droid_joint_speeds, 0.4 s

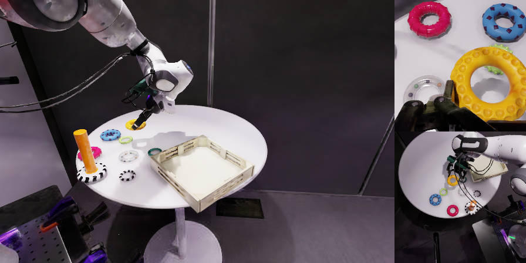R joints 5 40 10 -94 35 110 48, 550 284 123, -42 54 -73, 79 61 0, 82. Camera 180 -485 528, 61 63 -48, 72 -69 0

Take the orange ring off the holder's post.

[0.03, 0.32, -0.01, 0.30, -0.04, 0.02, 0.00, 0.53]
